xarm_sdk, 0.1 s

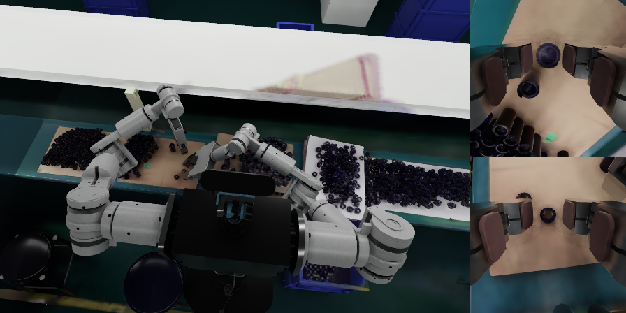R 408 288 27, 11 59 -80, 99 -17 1, 50. L 531 321 31, 1 0 -100, -87 -50 0, 49. Camera -184 -2 1309, 48 3 -88, 10 -99 2
right.set_servo_cartesian([408.2, 287.5, 26.8, 179.3, -36.7, 80.8])
right.set_gripper_position(418)
left.set_servo_cartesian([531.2, 321.2, 30.5, -179.7, -0.4, -60.3])
left.set_gripper_position(411)

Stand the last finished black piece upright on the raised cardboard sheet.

right.set_servo_cartesian([407.0, 269.1, 60.1, 179.7, -36.8, 80.3])
right.set_gripper_position(457)
left.set_servo_cartesian([530.6, 321.7, 46.7, -179.7, -0.4, -60.3])
left.set_gripper_position(431)
